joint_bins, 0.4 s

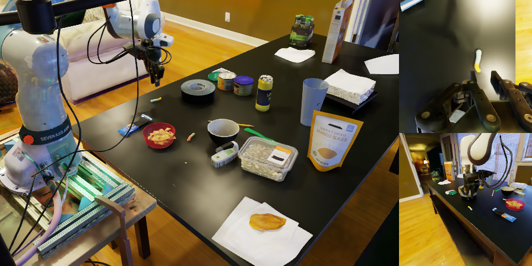R joints 3 31 13 -121 -16 151 42, 551 168 93, 1 0 -100, 23 97 0, 30. Camera -312 -816 716, 63 53 -57, 65 -76 0

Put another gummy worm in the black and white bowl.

129 128 127 128 129 129 128 88
